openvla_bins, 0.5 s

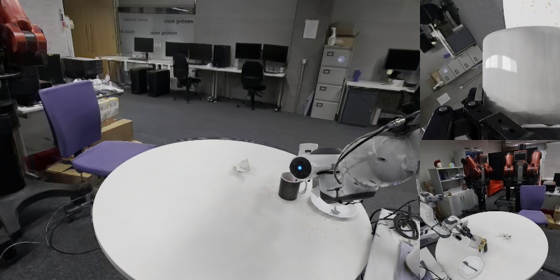R 453 114 1111, 50 8 86, -64 71 31, 82. Camera 676, 5 -92 -38

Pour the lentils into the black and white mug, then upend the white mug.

128 128 128 128 128 128 122
